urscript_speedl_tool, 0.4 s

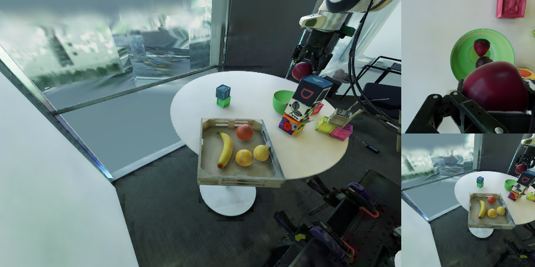R 447 286 648, -2 100 0, 44 1 -90, 74. Camera 493, 0 72 70, 100 0 0

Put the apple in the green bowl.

speedl(in_tool([0.004, -0.006, 0.129, 0.01, 0.01, -0.03]), a=5)
rq_move(109)
